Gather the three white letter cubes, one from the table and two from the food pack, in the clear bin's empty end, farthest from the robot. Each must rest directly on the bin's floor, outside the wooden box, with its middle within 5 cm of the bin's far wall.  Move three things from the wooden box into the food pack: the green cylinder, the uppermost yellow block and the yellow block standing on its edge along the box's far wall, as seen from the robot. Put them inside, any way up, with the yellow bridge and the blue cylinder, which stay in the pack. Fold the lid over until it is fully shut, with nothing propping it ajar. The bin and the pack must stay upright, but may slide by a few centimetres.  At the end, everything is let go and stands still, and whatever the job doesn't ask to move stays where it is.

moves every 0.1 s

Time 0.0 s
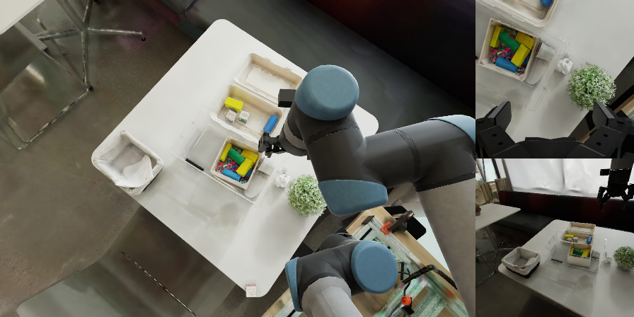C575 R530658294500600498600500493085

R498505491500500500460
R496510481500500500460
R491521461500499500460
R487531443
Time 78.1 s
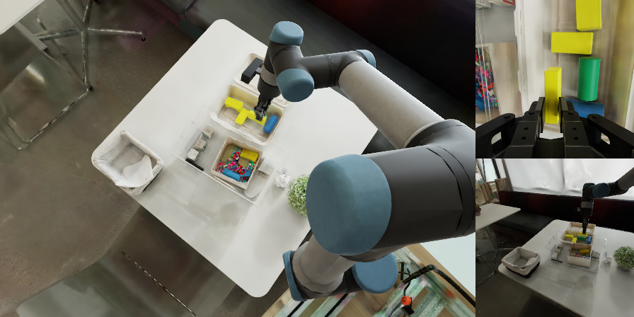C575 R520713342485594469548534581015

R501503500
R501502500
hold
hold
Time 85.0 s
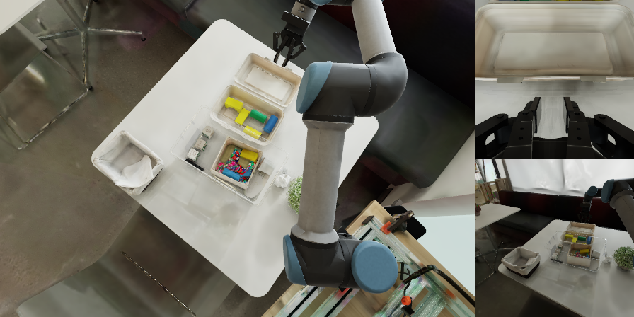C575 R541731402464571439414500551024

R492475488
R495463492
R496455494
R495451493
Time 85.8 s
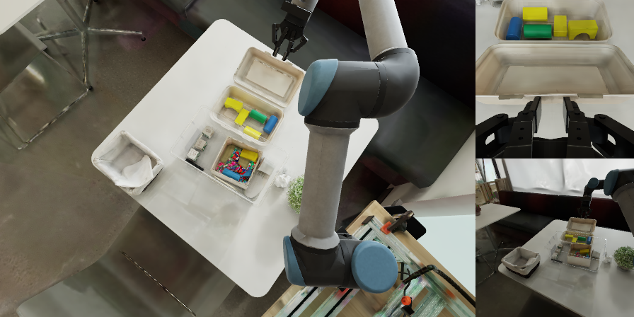C575 R538713398464571439414500551024

R487453478
R485456474
R483458472
R484464473
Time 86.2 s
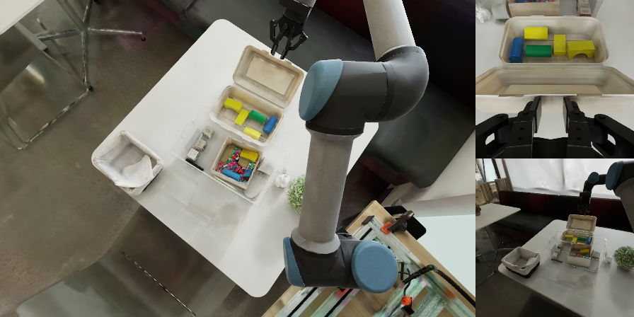C575 R535705393464571439414500551024

R486470475
R490479482
R493485488
R496490493
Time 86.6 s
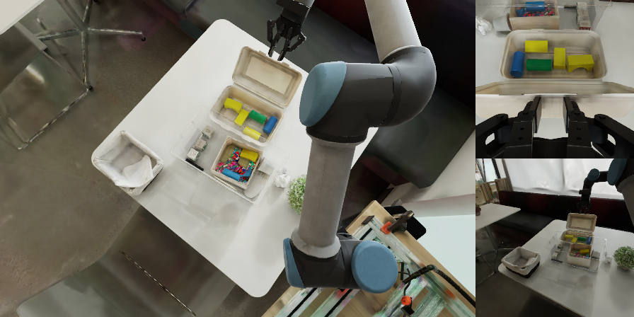C575 R532699388464571439414500551024

R498493496
R499495498
R499496498
R499496499
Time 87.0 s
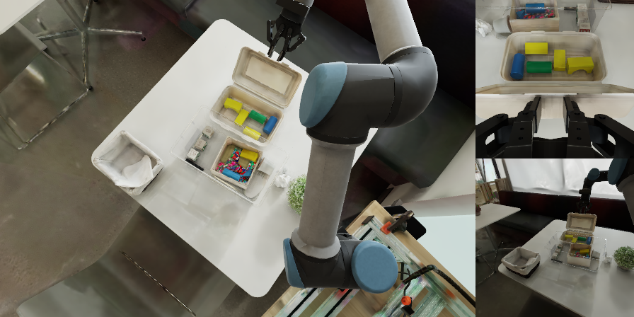C575 R532698387464571439414500551024

R499497499
hold
hold
hold
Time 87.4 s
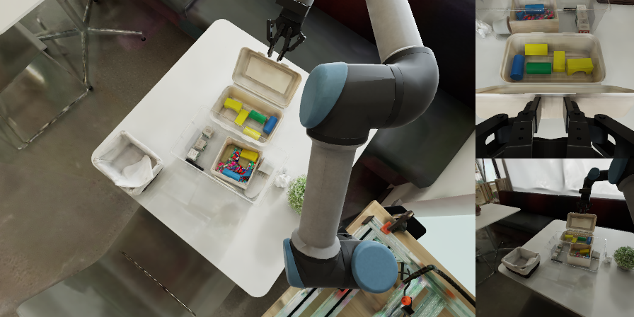C575 R531697387464571439414500551024

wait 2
R505504507
R509506514
R513510522
R517514527
R517519527
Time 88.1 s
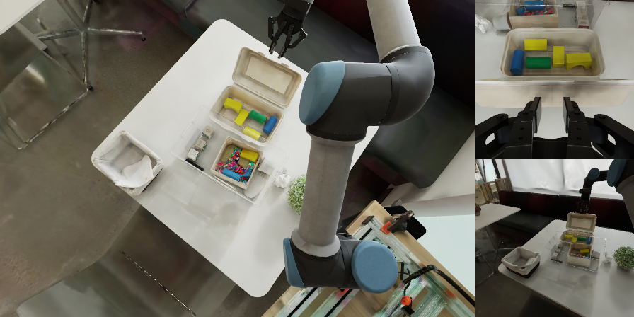C575 R533698391464571439414500551024

R517522525
R513528517
R509532510
R503534500
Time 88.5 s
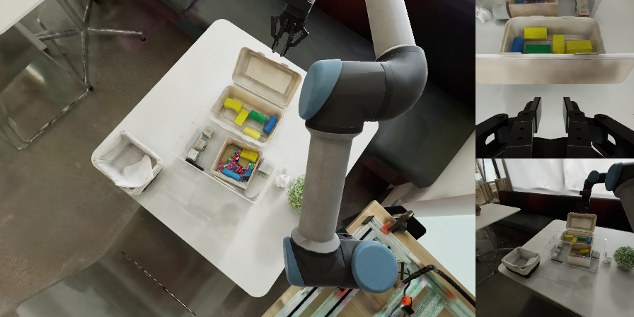C575 R536703395464571440414500551024

R498535493
R494524485
R490513480
R486495473502500499500
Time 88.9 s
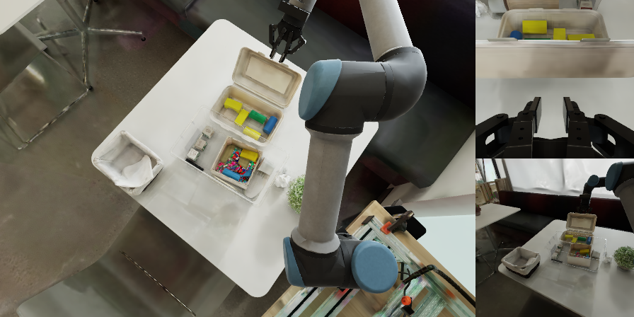C575 R534709392464571439414500551024

R482480468504500498500
R479471462510500495500
R476466458514500492500
R474468454518500490500
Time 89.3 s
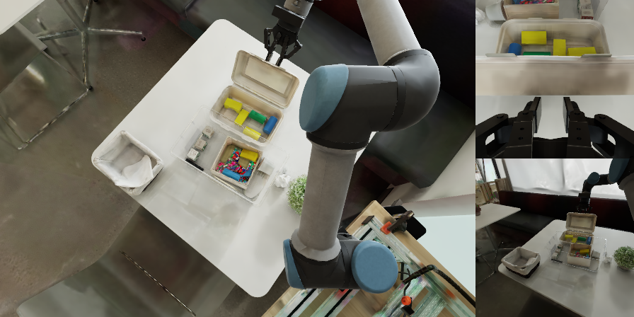C575 R530705385466575443414500551024

R472471451520500488500
R470478448522500487500
R469484445522500487500
R468495444523500487500
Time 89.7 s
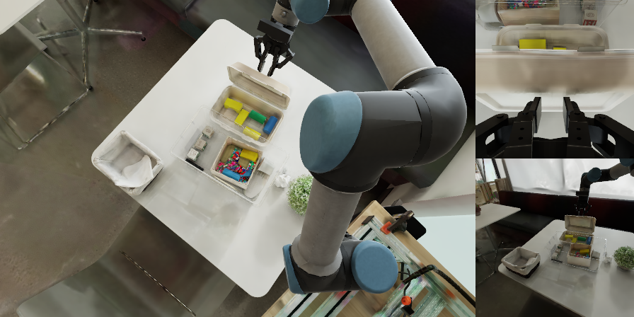C575 R522698372475587458414500551024

R468503444523500487500
R469515446523500487500
R471523448523501486500
R473532452523501486500
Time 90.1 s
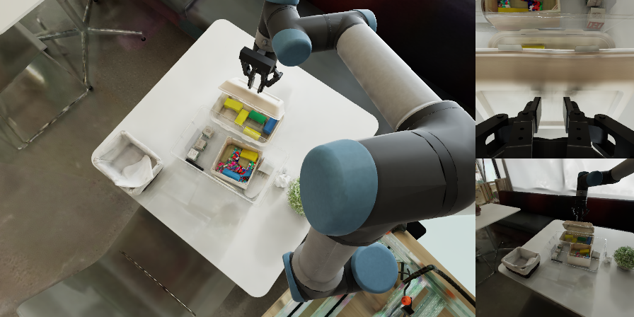C575 R514700359486596476414500551024

R476539455524501486500
R480539464521500488500
R484538471519500489500
R489531479514500492500
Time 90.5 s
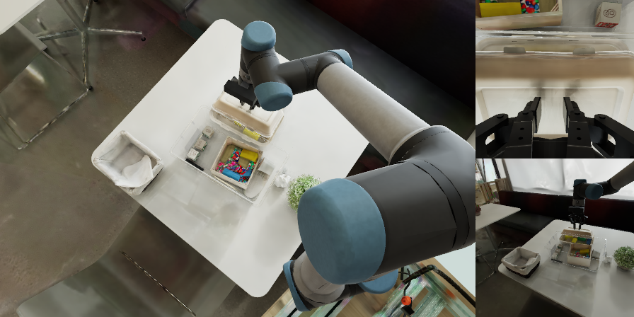C575 R509709350496600494414500551024

R493525486510500495500
R496520491506500497500
R497517494503500498500
R499513496
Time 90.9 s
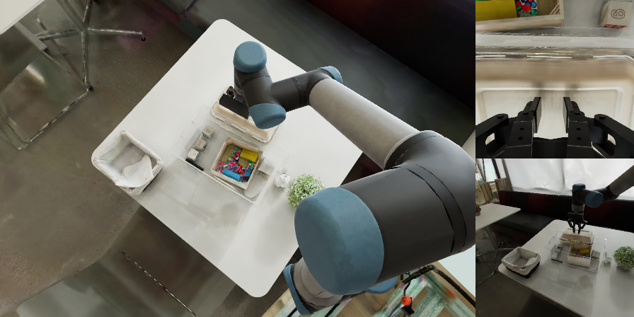C575 R507714347499600500414499551024

R500510497
R500507498
R500505499
R500504500
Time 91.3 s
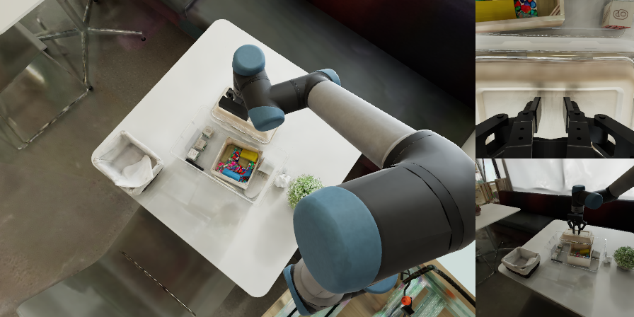C575 R507715347500600501414500551024

R501503500
R501502500
hold
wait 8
R501493500500500500540
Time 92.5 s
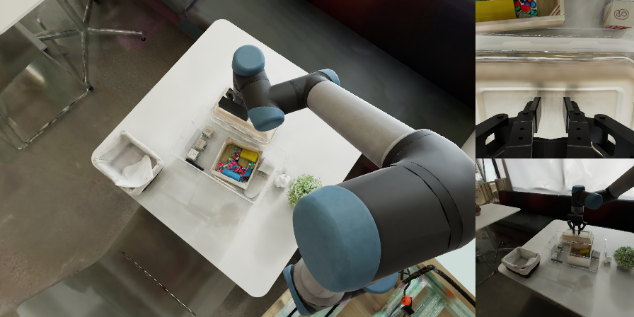C575 R507716347500600500414500551024

R501484500500500500540
R501466500500500500540
R500450501500500500540
R500441502500500500540
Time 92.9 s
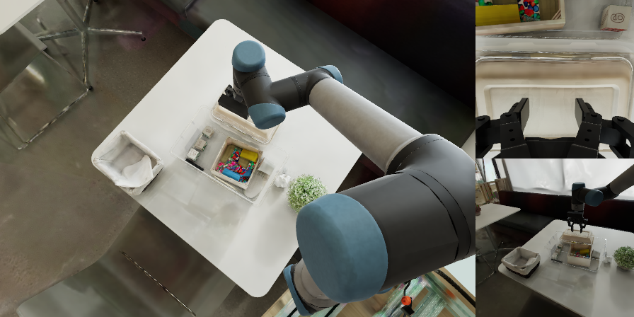C575 R507710346500600500414500551056

R500438502500500500536
R500446502501500500522
R500454501501500500521
R500467501501500501514
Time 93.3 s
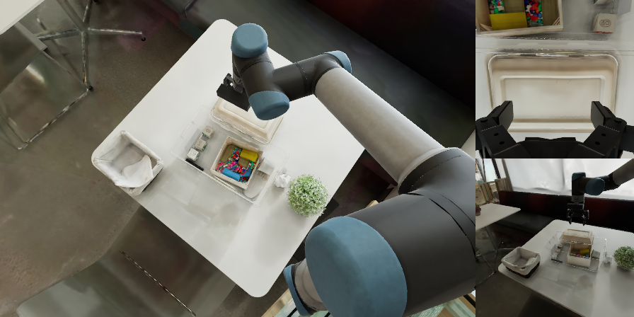C575 R507698346501600499414501551083

R500478501
R500485502
R500490502
R500493502
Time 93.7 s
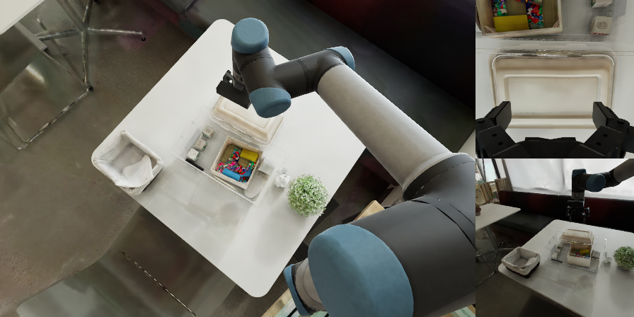C575 R507695346500600500414500551085

R500494502
R501495502
R501496502
R501497502
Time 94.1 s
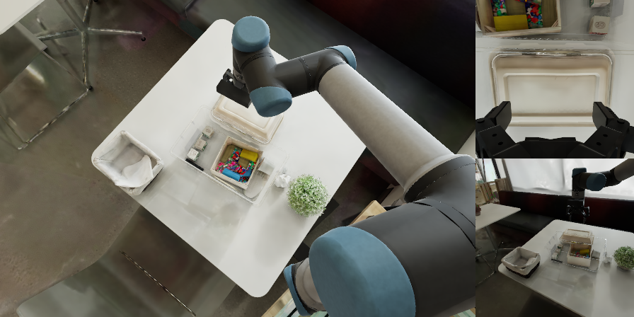C575 R507694347500600500414500551085

hold
hold
hold
hold
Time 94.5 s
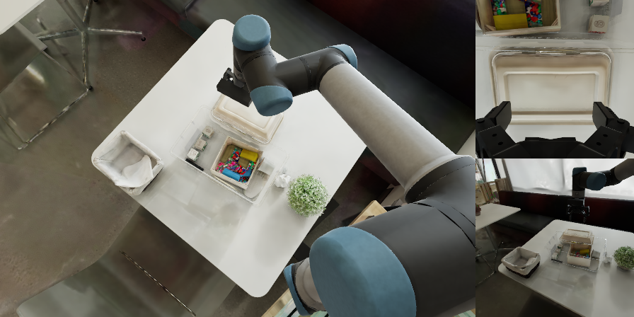C575 R507693347500600500414499551085

hold
hold
hold
hold
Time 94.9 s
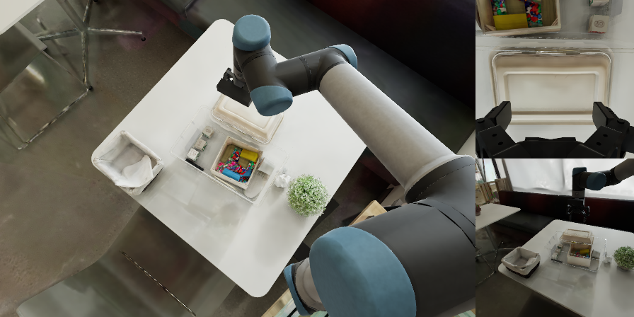C575 R507693347500600500414499551085

hold
hold
hold
hold
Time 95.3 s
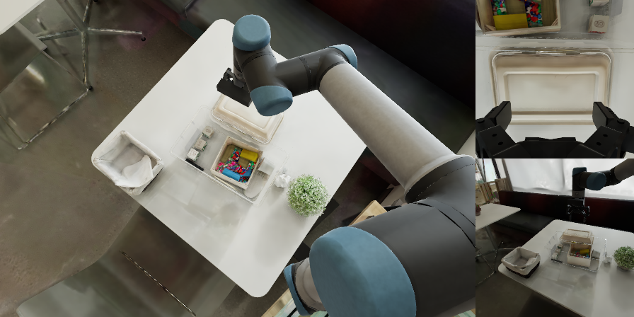C575 R507693347500600500414499551085

hold
hold
hold
hold
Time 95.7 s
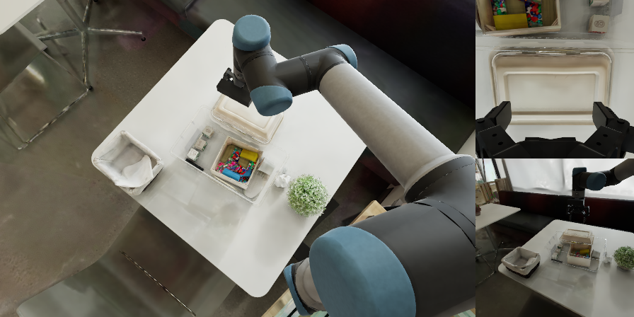C575 R507693347500600500414499551085

done
